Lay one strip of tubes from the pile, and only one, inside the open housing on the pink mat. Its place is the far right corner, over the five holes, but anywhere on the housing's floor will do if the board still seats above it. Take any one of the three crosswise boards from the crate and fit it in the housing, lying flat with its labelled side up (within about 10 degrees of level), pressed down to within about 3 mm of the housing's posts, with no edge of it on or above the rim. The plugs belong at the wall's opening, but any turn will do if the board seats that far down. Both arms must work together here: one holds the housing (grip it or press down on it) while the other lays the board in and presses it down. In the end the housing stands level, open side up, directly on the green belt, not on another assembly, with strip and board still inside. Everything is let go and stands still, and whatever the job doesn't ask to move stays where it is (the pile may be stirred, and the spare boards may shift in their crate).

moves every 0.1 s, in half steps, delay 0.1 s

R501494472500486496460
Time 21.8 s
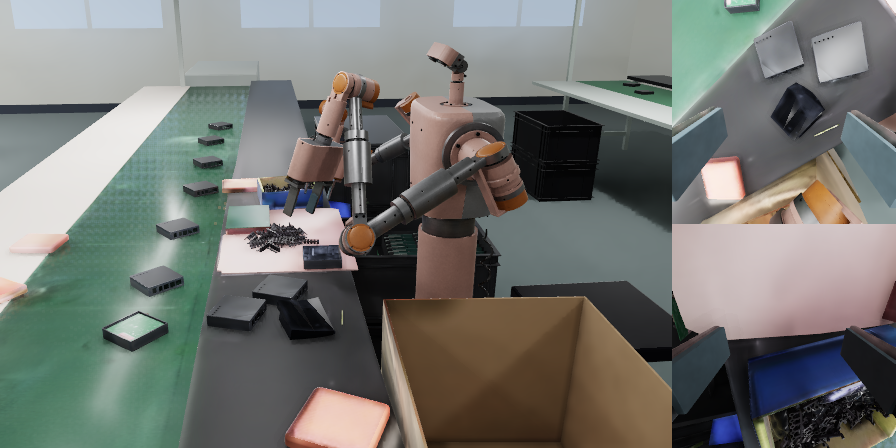C520 R481666780471596497405471487078e519657830 L479613580467594496552522582078e513619555

R505492444503472492460
R505484408503456490475
R506480384506446487491
R507482376506440485500
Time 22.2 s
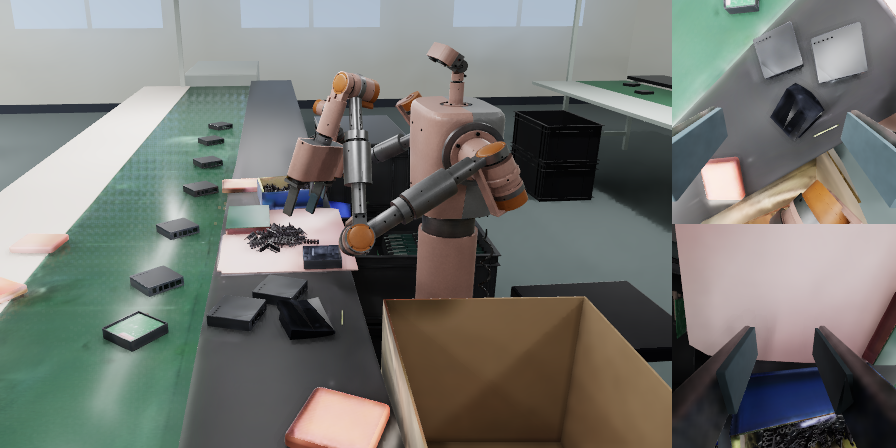C520 R481663764479598492411478459036e509654819 L479613580467594496552522582078e513619555

R507484374506438485500
R505488376506440485500
R505492376506440485500
R505498372506438485500
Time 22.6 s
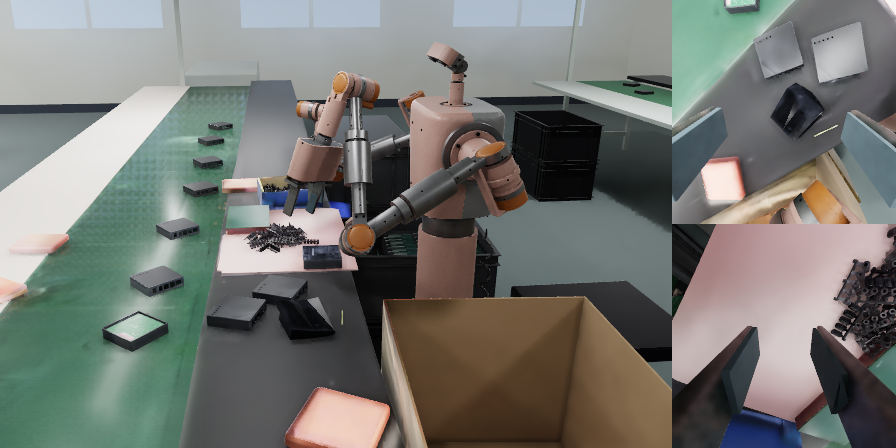C520 R481661738494599490437489423035e496648798 L479613579467594496552522582078e513619555

R505500374506440485500
R503504375508440485500e482472377
R503506375508438485500e491472370
R506516394506452487500
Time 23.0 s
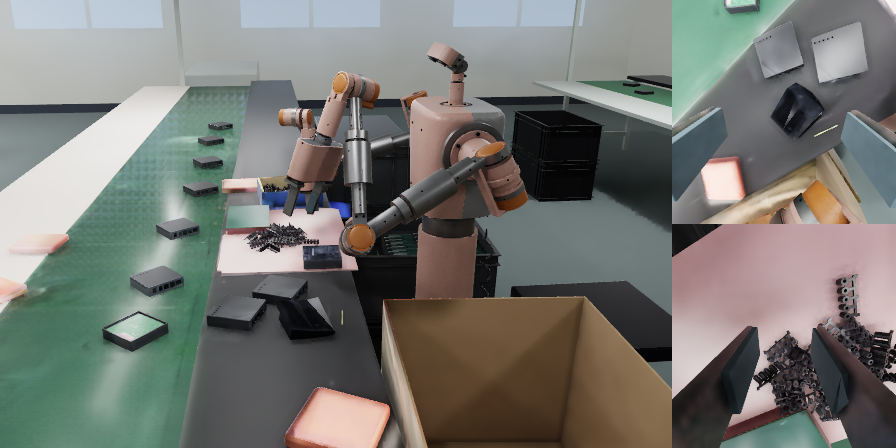C520 R481661713509599495479497402035e491641778 L479613579467594496552522582078e513619555

R508526416505466491500
R506532448503480494500
R505534476502494496500e522524468
R505520491e519524478
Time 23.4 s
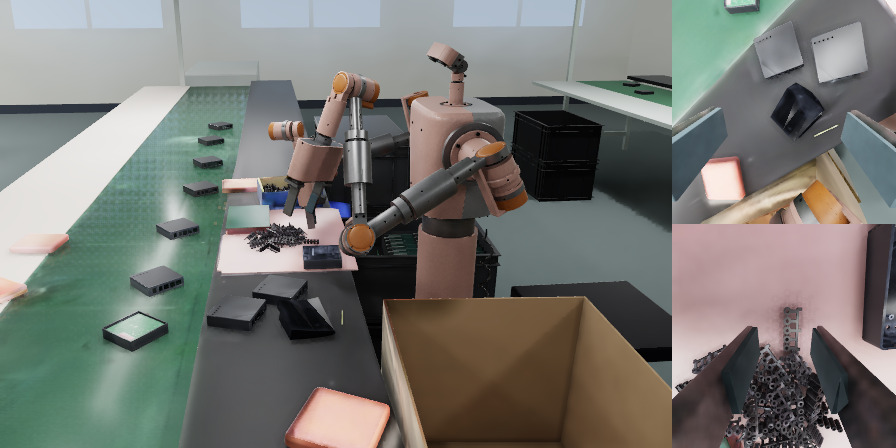C520 R480667701512599499495499400035e491639765 L479613579467594496552522582078e513619555

R508506497
R506500499
R504500500
R506500501
R506500501
hold
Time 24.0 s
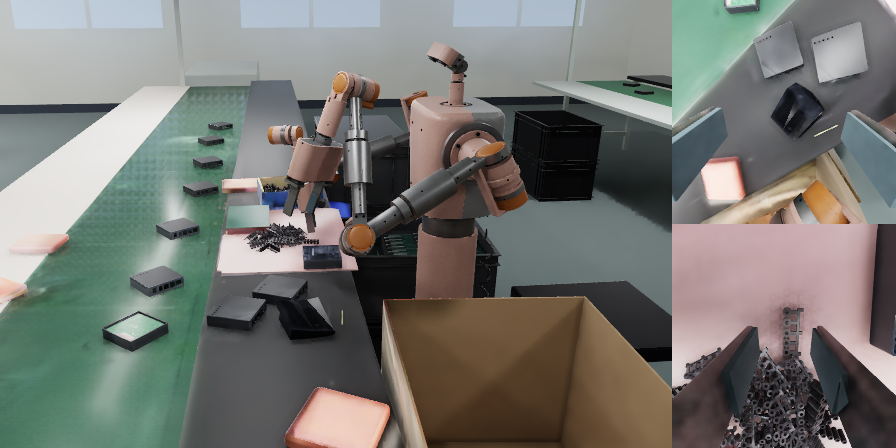C520 R481668700514599499495500400035e493641764 L479613579467594496552522582078e513619555

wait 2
R503524494499502494495
R503548488500504486495
R503550494499502490500
R502542498
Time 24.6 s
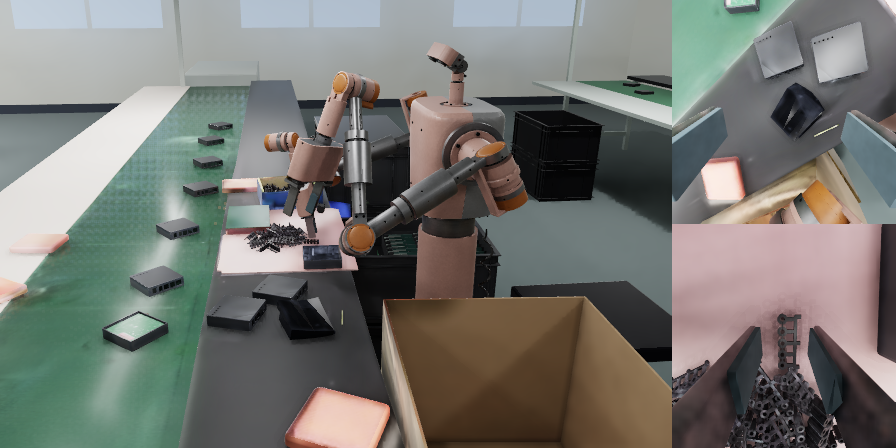C520 R482675699520598498493500400031e495644763 L479613579467594496552522582078e513619555

R500528500e519524494
R500518502e517520490
R502508498500502498469
R502502498500500498469
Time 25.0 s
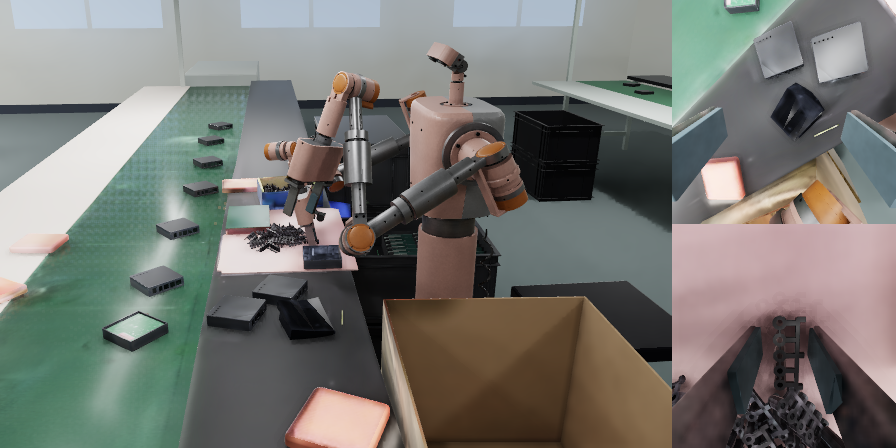C520 R482679699520598498494500400015e497648763 L479613579467594496552522582078e513619555

R500500500500500500485
R500500500500500500485
R500500500500500500485
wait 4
R506472499
R514444498
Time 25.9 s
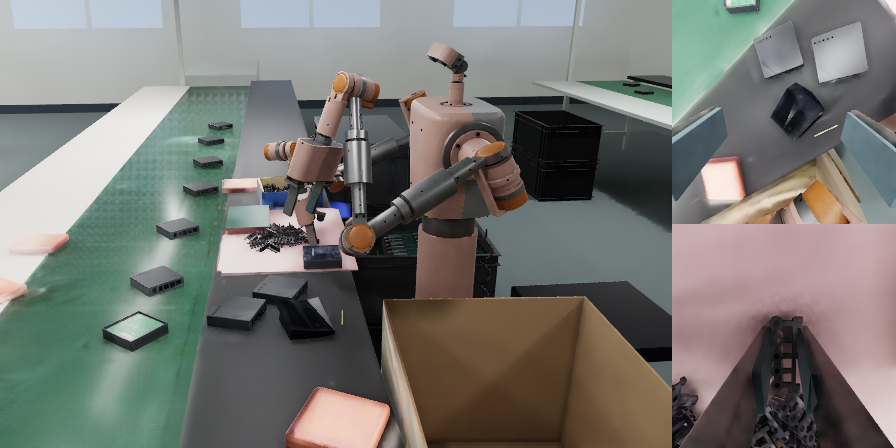C520 R482678699520598499493500400015e497647762 L479613579467594496552522582078e513619555

R514436484500510500490
R511440471500520500490
R505458442498540500490
R500476417500560500490
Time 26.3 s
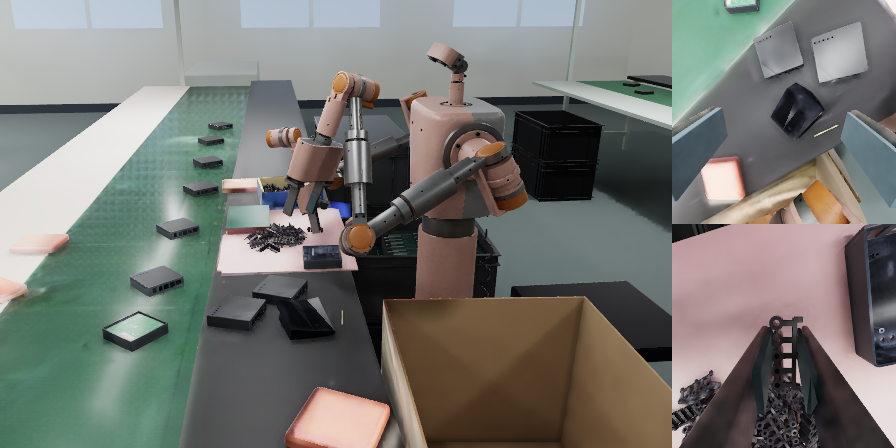C520 R484666693520598495476500403015e497643754 L479613579467594496552522582078e513619555

R499488403500566500490e528492429
R498492397498570500490
R499502409498562500490
R499510423500552500490
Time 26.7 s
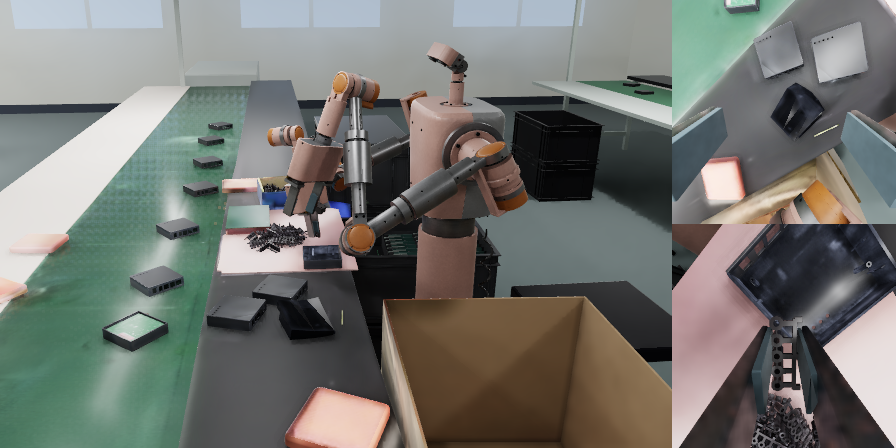C520 R484665672515598486431500428015e501640744 L479613579467594496552522582078e513619555

R499522456500528500490
R496534483500508500490
R498524496
R500508500
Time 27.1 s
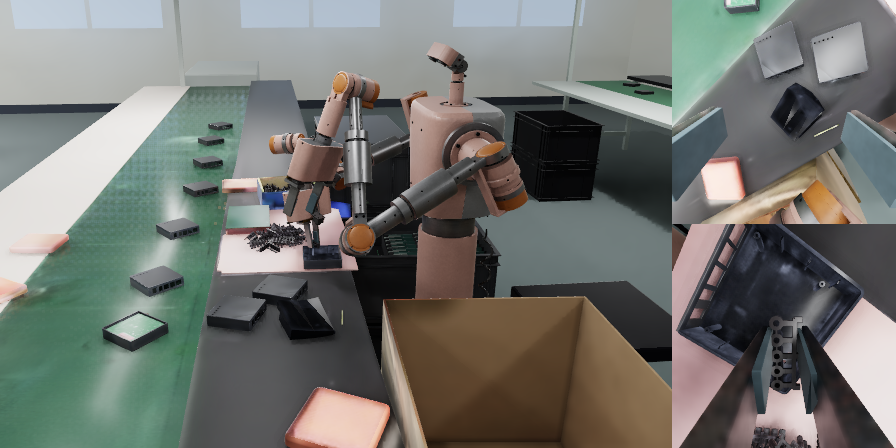C520 R484670666513598484422500438015e501639742 L479613579467594496552522582078e513619555

hold
hold
R498516500500502502490
R496532498
R498536500
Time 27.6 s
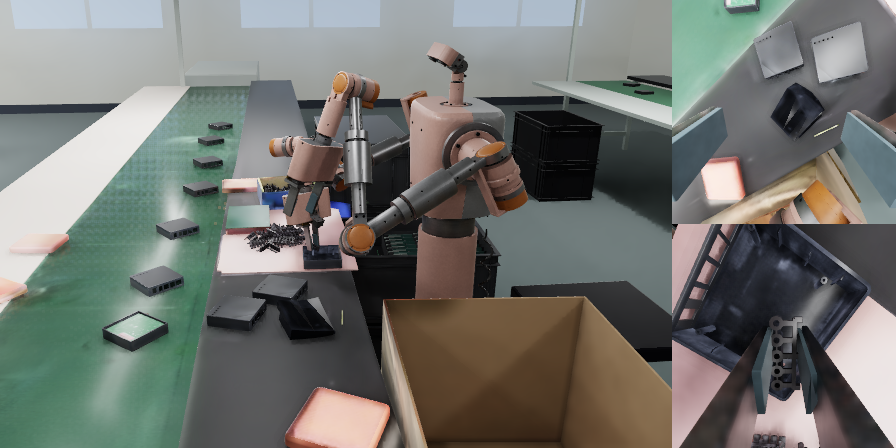C520 R483672666512598483421499438015e502641743 L479613579467594496552522582078e513619555

R498534502
R500526502
R500518500
R500508500500500500514
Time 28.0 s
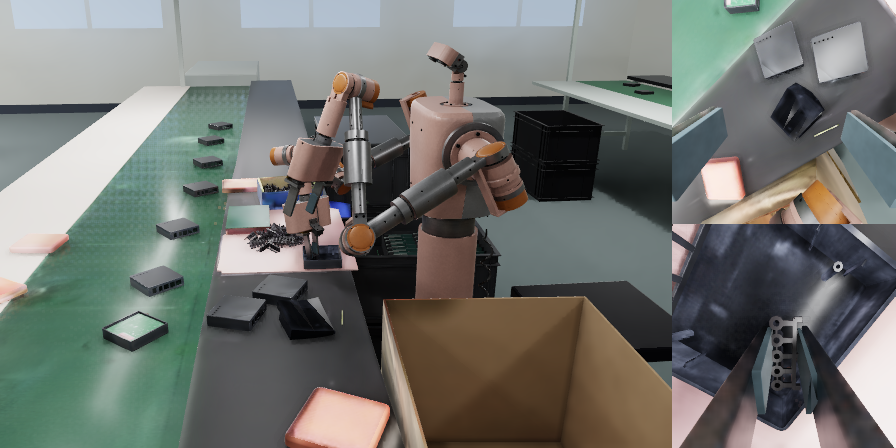C520 R483678666512598483421499438015e503644744 L479613579467594496552522582078e513619555

R500502500500500500507
hold
hold
hold
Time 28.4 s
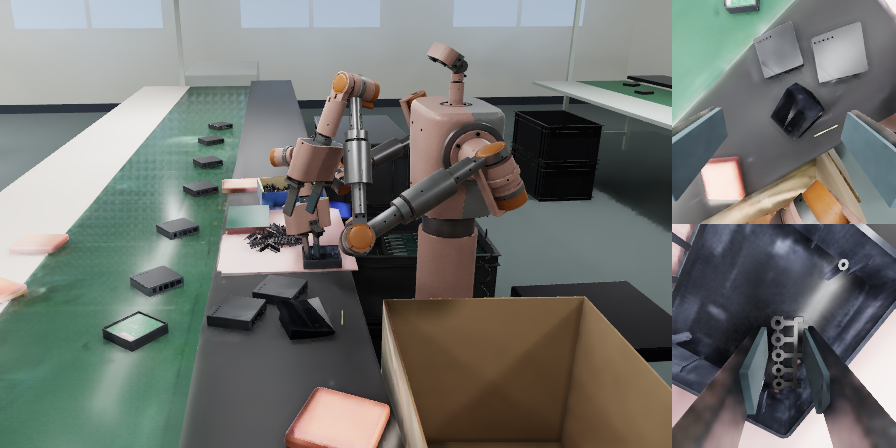C520 R483678666512598483421499438023e503644744 L479613579467594496552522582078e513619555

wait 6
R500478500
R500458500
R500438504 Le512486467
R501428506 Le517480458
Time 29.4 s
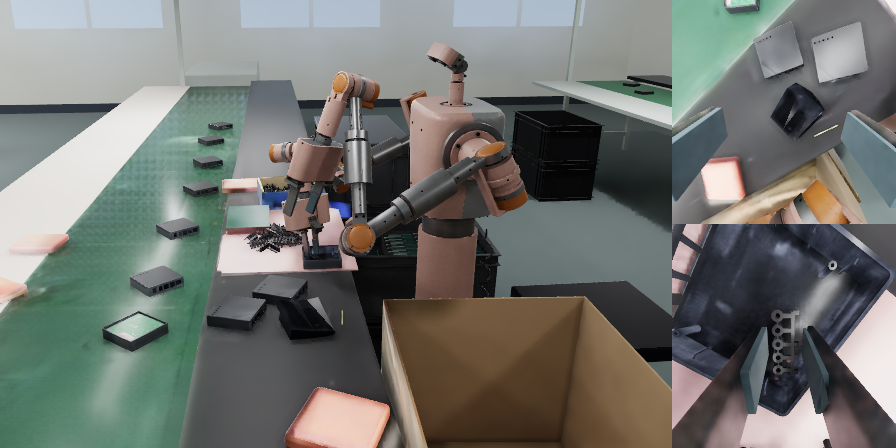C520 R482672667512598484421500439023e502642744 L479613580467594497552521583078e513618554

R509438527496504500505 L500500496
R516452550494508499505
R526478584490510497500
R531502610487514494500 Le517478460
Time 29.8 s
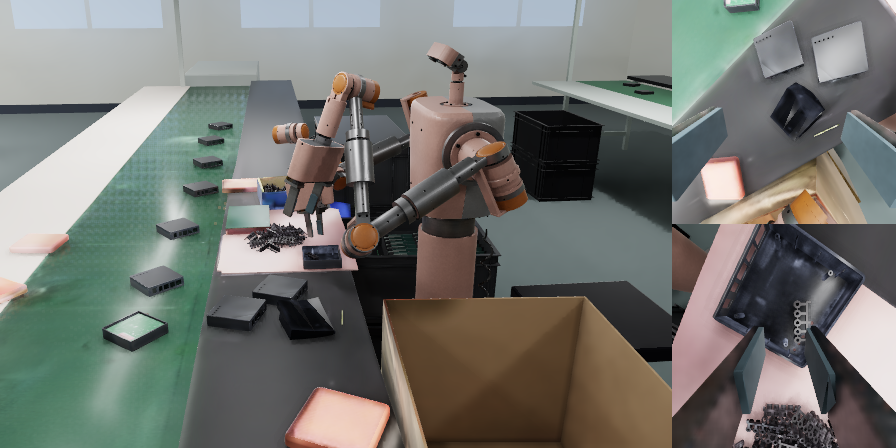C520 R486661676512597479418498442027e501644749 L479613579467594496552522583078e515616550

R536512623487516494500 Le519476456
R538512623486516496500 L502500496
R536512621487516494500
R536512625487518494500e536562603
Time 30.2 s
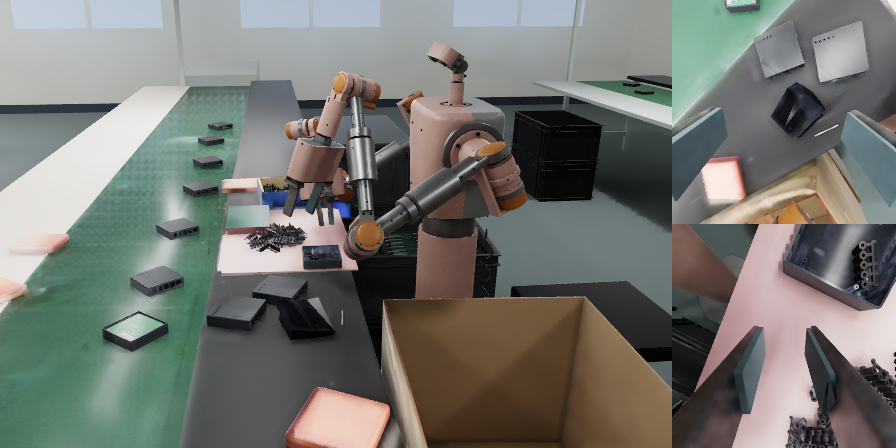C520 R494663701513594468412496452027e507659767 L479613579467594496552522583078e516614545

R536512623487518494500e540554605 Le513486475
R538512625488516497500 Le513484475
R538512625488518497500
R536512625487518494500
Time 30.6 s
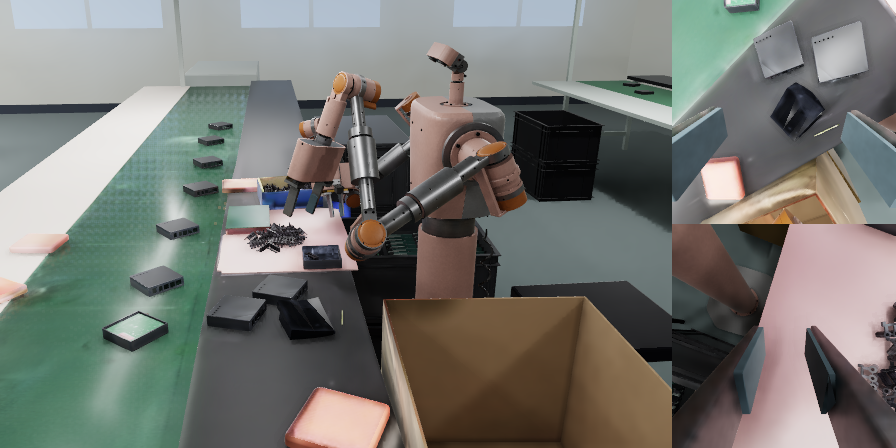C520 R502665726512590458407495463027e518670787 L479613579467594496552522583078e517613543

R536512623487518494500
R538512623487518494500e585526621
R538512625489518495500e596516628 L497522526507496495460
R536512625489518495500 L496546550511492489460
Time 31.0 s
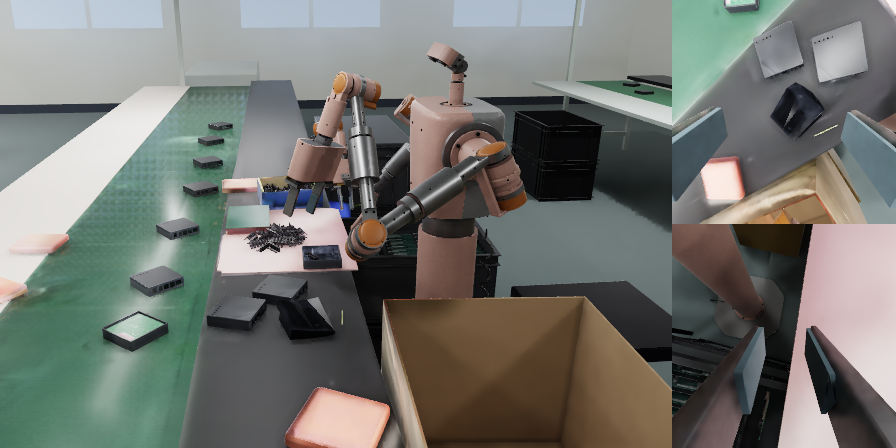C520 R510667752510585448403496475027e535676808 L479614581468595497550520584059e517615545

R536516623489518495500 L495572580516490484468e489548539
R536518621489518495500 L493588598520488480484e490562551
R533530611491516495500 L494592604523488478493
R530542602493516493500 L498592606523486478500
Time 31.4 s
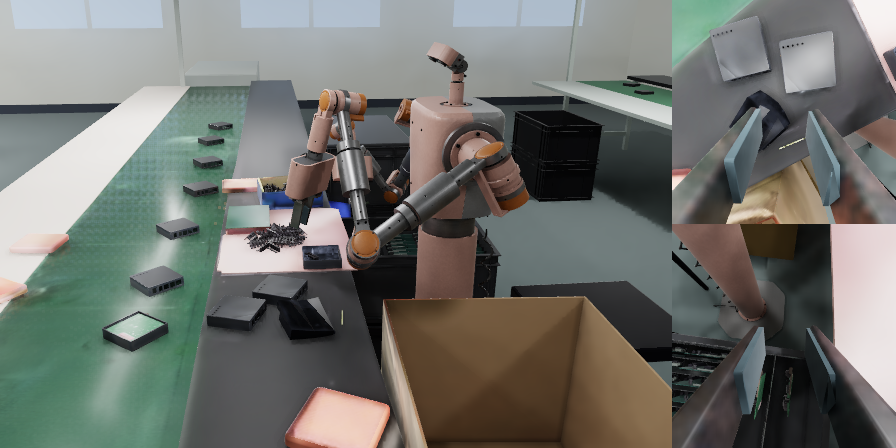C520 R517671776506580440401496485027e559677825 L478630599480598508544501590028e515625554

R527558592493514493500 L506588607516480480500
R524570585495512495500 L513584610512476479500
R522586573497510494500 L523576613508472483500
R519596563497508494500 L531570616504466484500
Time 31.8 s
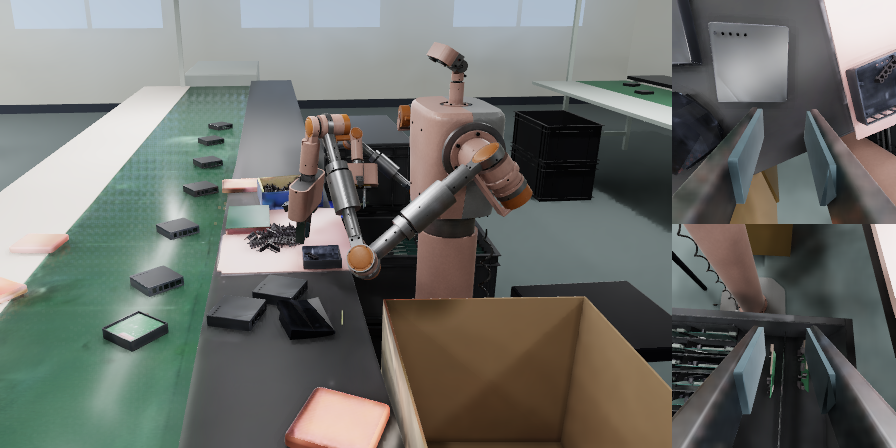C520 R521685794503578437400497491027e582675830 L480647622491598516524487596027e515638570

R514608552498506496500 L539564617498464486500
R513616548 L545562616494462485500
R511610542 L539560597489472489500
R510604535 L531558576487482492500e500508550
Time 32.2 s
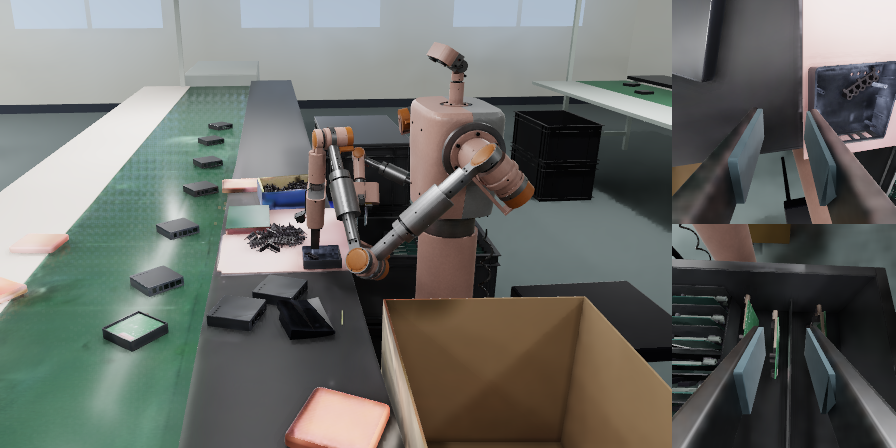C520 R523708804503577437400498493027e595674829 L487660644497599510496489599027e515645586

R507576525 L522550551487492494500e495494524
R506552517 L515544530484498496500
R503524508 L506526515490498499500
R502508502 L504508504
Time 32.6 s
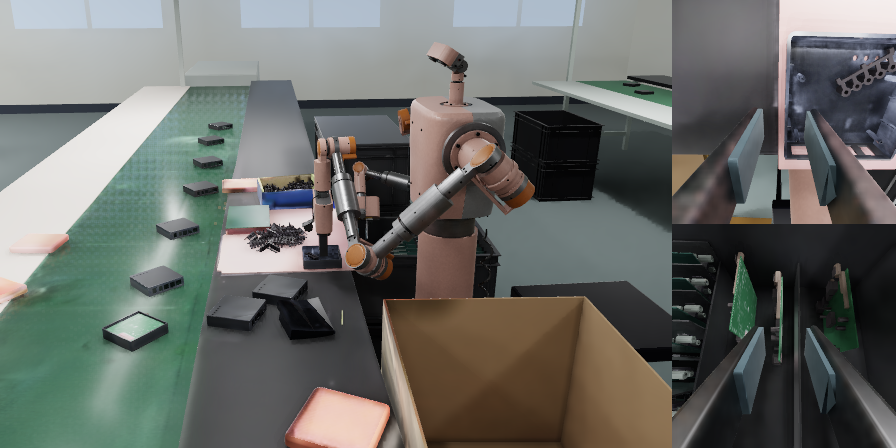C520 R524720808503577437400499494027e597673828 L491668652500600501491499600027e515646593

hold
hold
R504524496498504500500 L498512500500500500491
R511548495498508500500 L496524498498498500491
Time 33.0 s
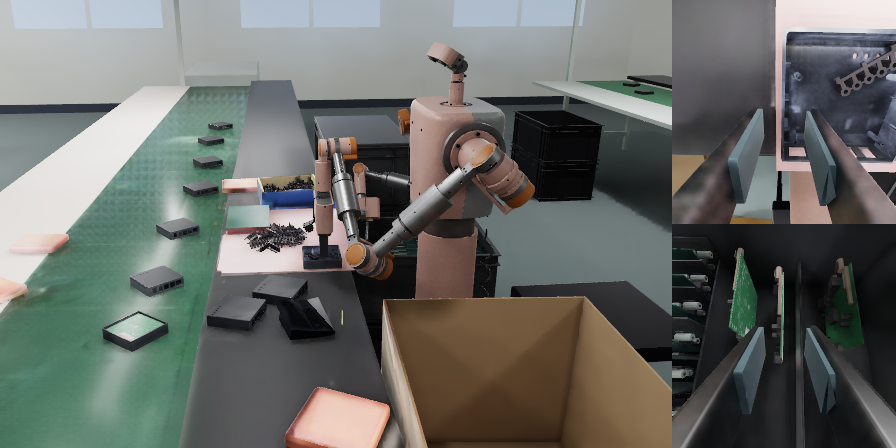C520 R524722808502577436400498495027e598674827 L491669652500600501490499600022e515646593

R511562495498506498500 L496524498
R504566496 L498524498
R500552498 L500524498
R500536498 L500522498
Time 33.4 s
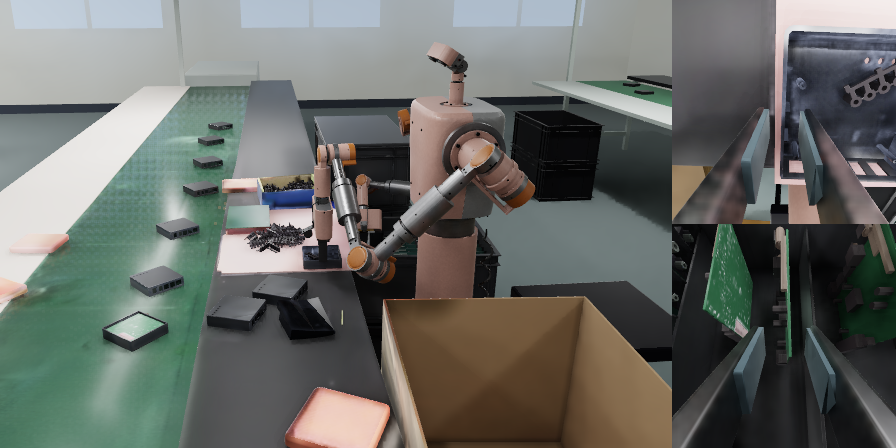C520 R526734807501576436400500497027e600674824 L490674652500600500489500599019e516648592

R500516500500502500473 L500512500500500498481
R500504500500502500473 L500504500500500498481
R500500500500500500492
hold
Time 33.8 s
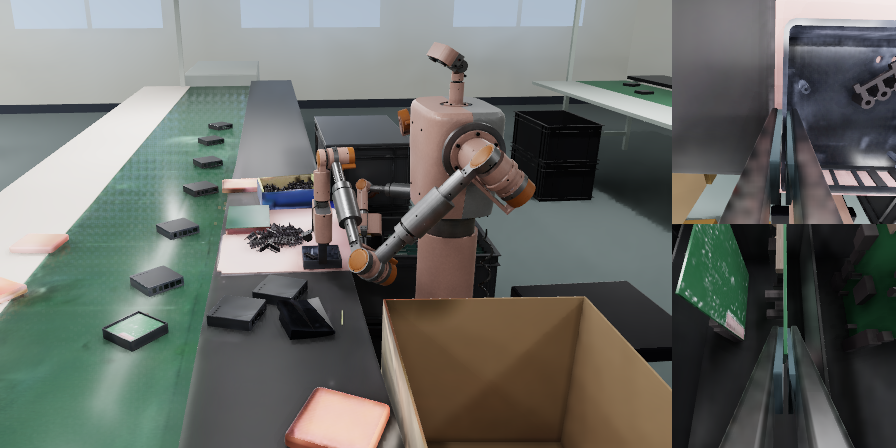C520 R525736807501576435400500498002e600675824 L490675652500600500489500599002e517649591

hold
hold
R500478500 L498494502500508500499
R500456500 L496488504500514500499
R500436500 L489490511500534500499
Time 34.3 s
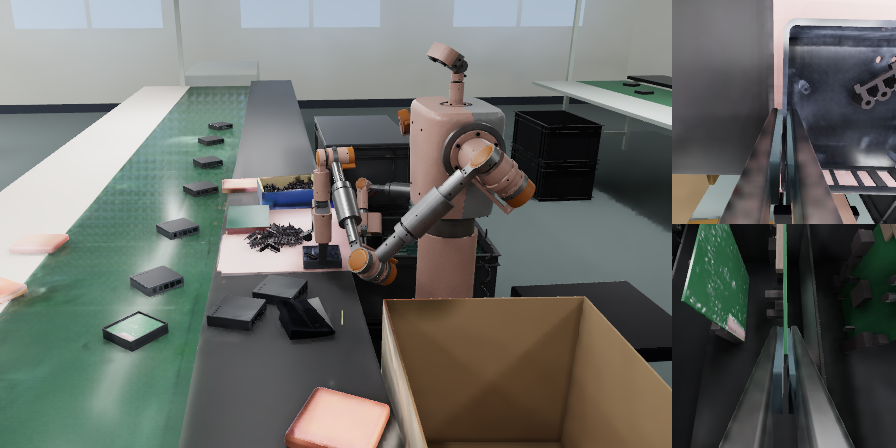C520 R525732806501576435400500498002e600674824 L490675652501600500494500600002e516647591

R500424502 L482496516500554500499
R500414502 L480500516500556500499
R502404502 L480500516500556502499
R502404502 L482498520500556500499
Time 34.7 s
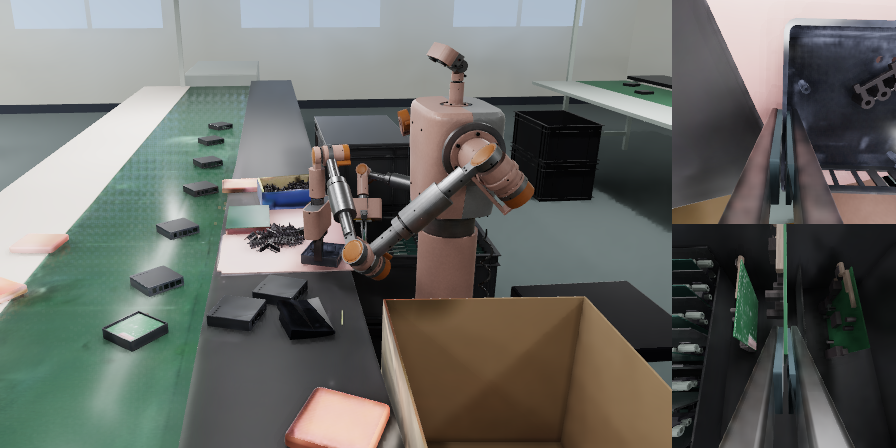C520 R526715806501576435400500498002e599673827 L486674656500600501537499593002e513642591

R500402502 L483498524500558500499
R500404502 L487500527500556500499e493488523
R498404502 L488500531500556500499e497494530
R498404502 L490500531500552500499
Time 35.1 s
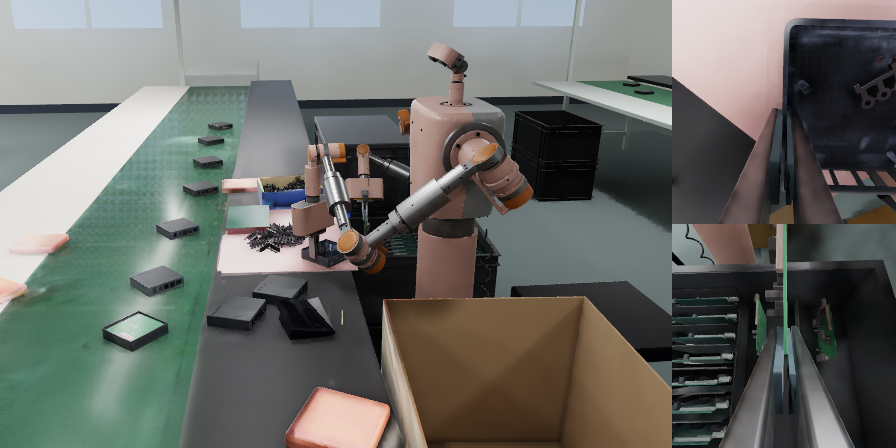C520 R526695807501576435400501499002e596671832 L484674661501600500574499568002e510637593

R500408502 L491500529500548500499
R500430502 L494508517500528500499
R498450502 L497514506500508500499e509518513
R498474500 L500510500e511520511
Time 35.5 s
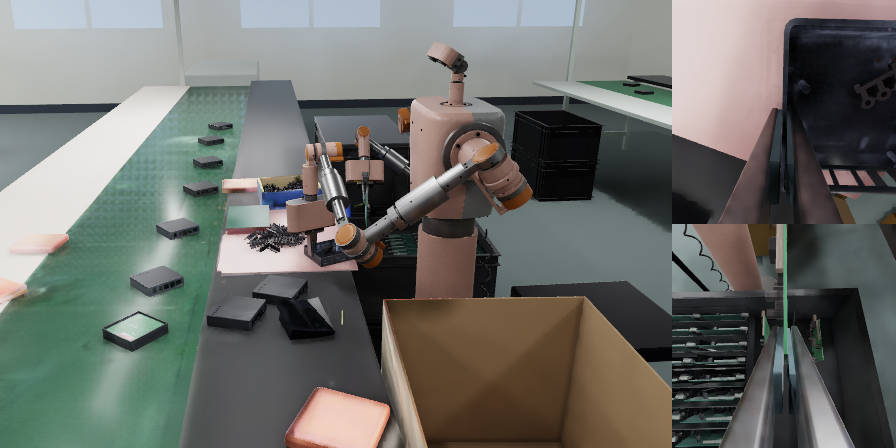C520 R526679807501576435400500498002e590670836 L482675665500600500587500550002e509636596

R500494500
hold
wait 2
R492474485500494514499 L500500500500500500515
R483448470499488526499 L500500500500500500515
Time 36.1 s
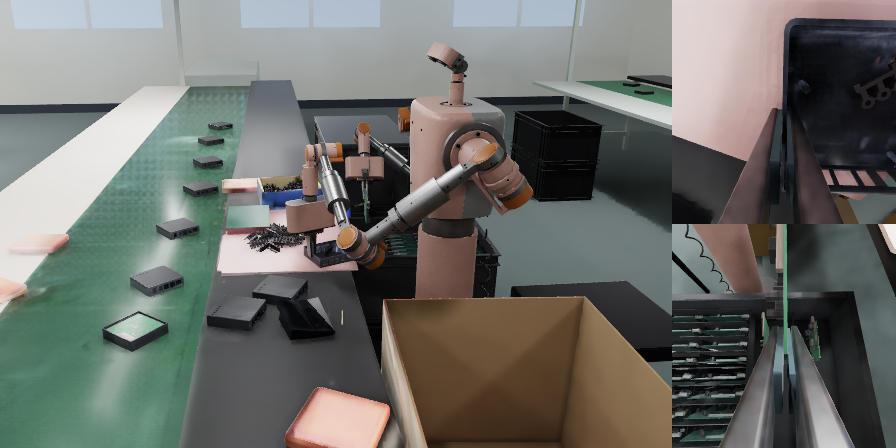C520 R526677806500576436400496496002e586670837 L482675665500600500587500550011e510637597

R468426450497480544499 L500502500500500500506
R457416435497474558499
R448418425497472564499 L502478500e503502512
R441424421496470566499 L502458498e498492518
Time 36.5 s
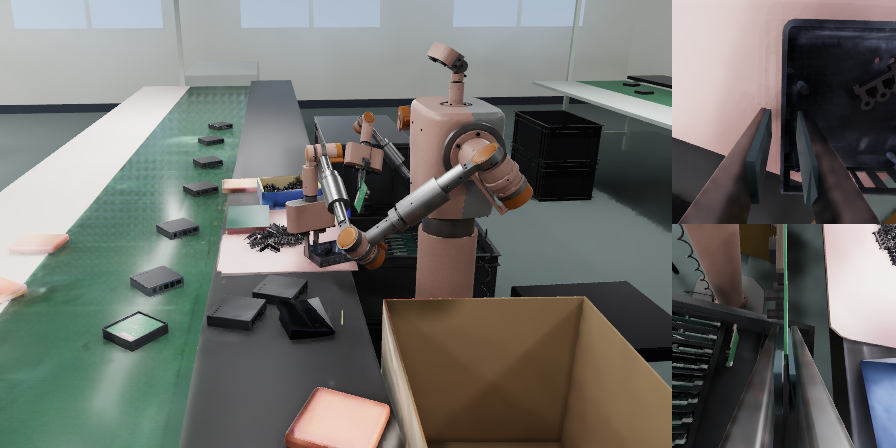C520 R518661794483572432411459480002e577673834 L482674664500600500587500550016e510638597

R442434415497472564499 L523466491505500495540
R442440409495474562499 L545482477507500491540
R443454403495476556499 L558492469510500487532
R444464397496476552499 L567500464510500485512
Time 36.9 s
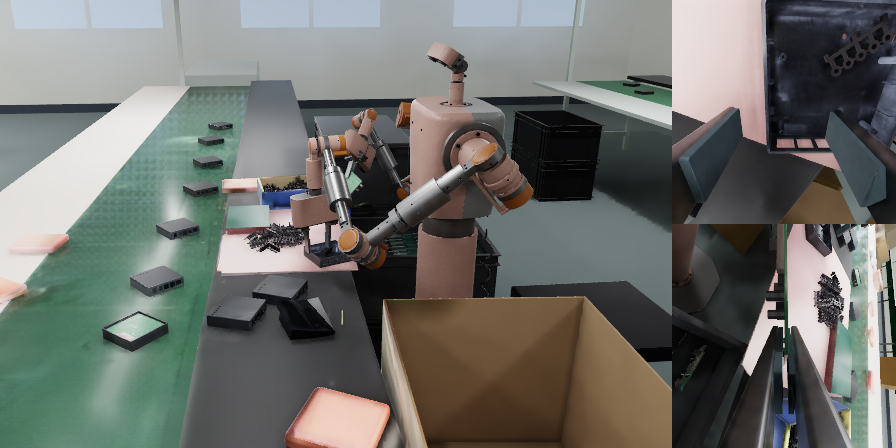C520 R506649775467558425444425466002e565679823 L490669661506600504587493549065e512640596

R447478387496478548499 L549508474505500489500
R448486379495480544499 L530516485503500494500
R450494377495480540499 L513516493e506508481
R452498378498482538499e506520418 L504514498e502502482
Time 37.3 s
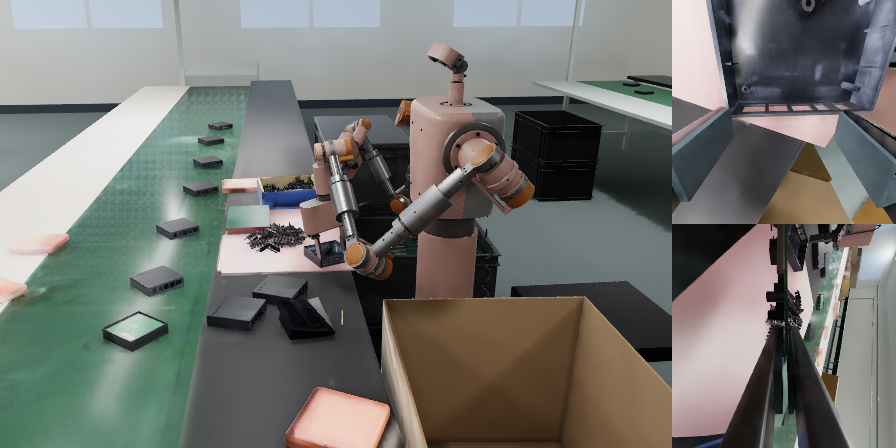C520 R494645752462544419479410461002e560684805 L497671657511599508586487549069e515645592

R458500374496484536499e515516421 L500508500
R465504371496484532499 L500506498
R475510370497486526499 L500504498
R483512371497488522499
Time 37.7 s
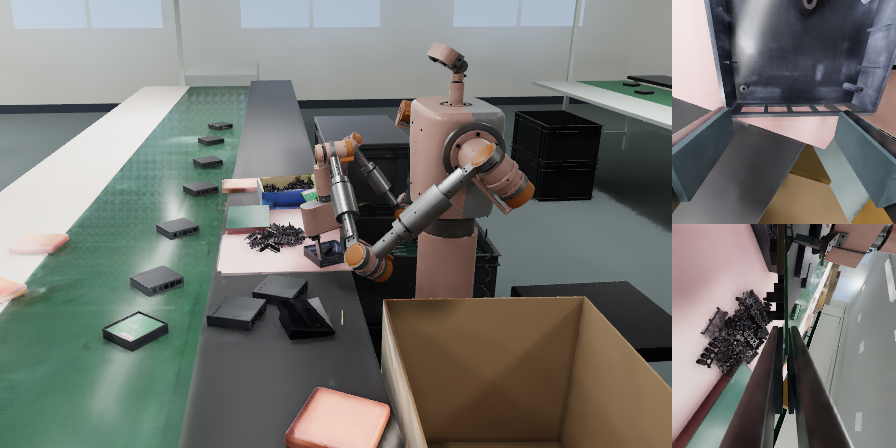C520 R485646726461533414507408461002e563687790 L497671657511599508586487550069e515645590

R491516368496490518499
R497520369496492514499e521502472
R507524390499494508499e518502504
R514530415501494506499
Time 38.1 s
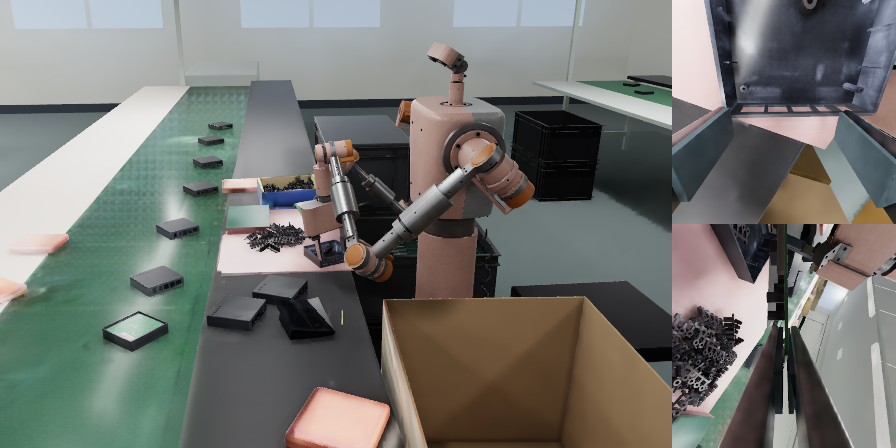C520 R485650700463528411519409463002e568688780 L497671657511599508586487550069e515645590

R520534430 L500504500
R524534434e522502523 L500504500
R524530446e509502541
R521530460 L502504500
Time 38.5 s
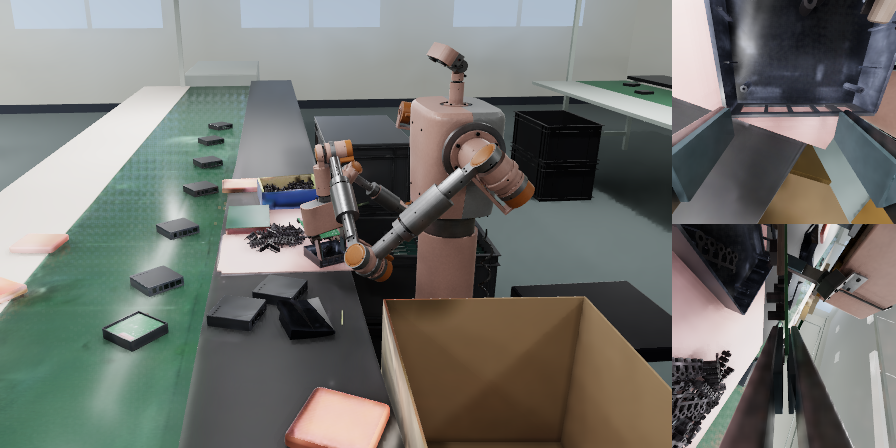C520 R489656688463527411521409464002e572689782 L497671657511599508586487550069e515645590

R512518479 L502504500
R505506493e501500512
Re494500513
hold
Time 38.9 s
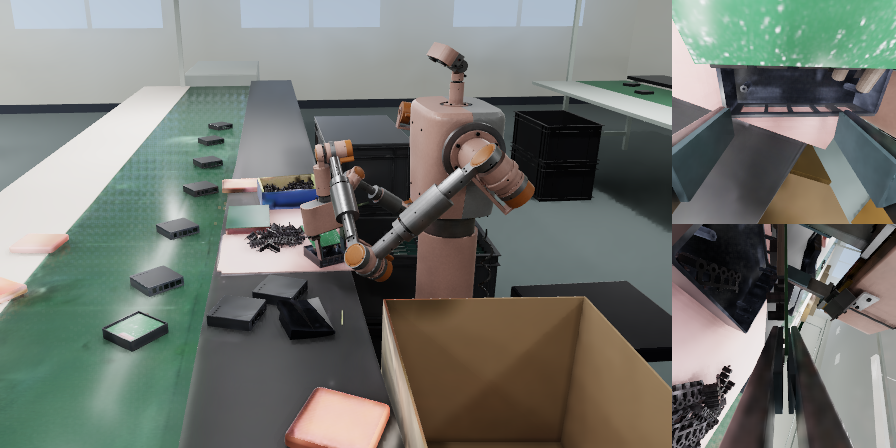C520 R489659685463528411521409463002e573689784 L497671657511599508586487550069e515645590

hold
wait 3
R508506497500500502499 L500500500
R517510492500502504499 L500498500
R515512490e509500527
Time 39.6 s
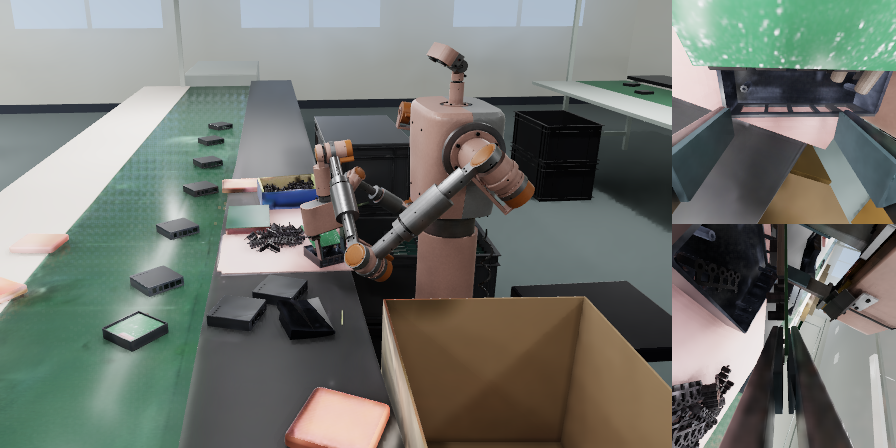C520 R491660685462527411521409463002e573689786 L497671657511599508586487550069e515645590

R509512491e492500531
R507510493
R502506496
hold
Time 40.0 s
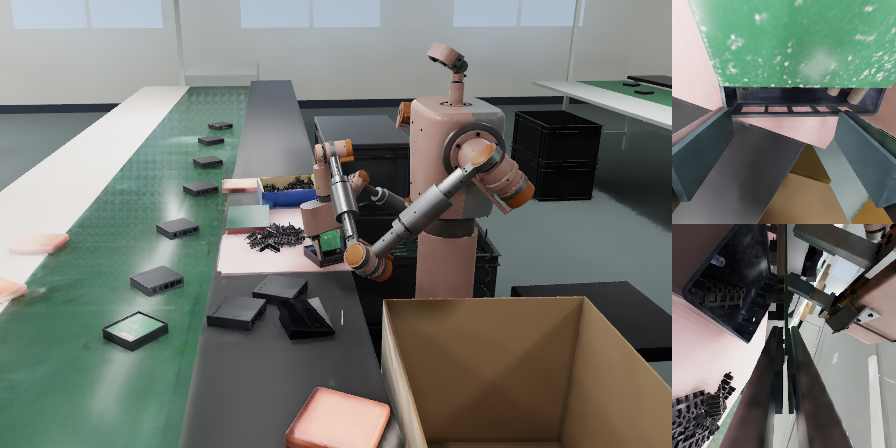C520 R492661683462527412522410463002e574689789 L497671657511599508586487550069e515645590

Re490500513
Re490500513
hold
hold
